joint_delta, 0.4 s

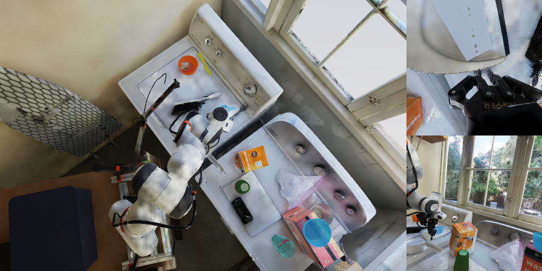R joints 30 29 13 -115 -2 144 33, 439 428 17, -5 9 -99, -16 98 10, 23. Camera 320 123 1345, 4 19 -98, 98 -20 1

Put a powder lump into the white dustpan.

R500500500500500503500477
